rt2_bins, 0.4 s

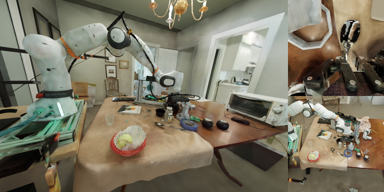R 722 -137 15, 1 10 -100, -96 29 2, 21. Camera 188 -659 323, 46 86 -24, 89 -46 6

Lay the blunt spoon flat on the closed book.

0 128 128 128 128 128 128 255
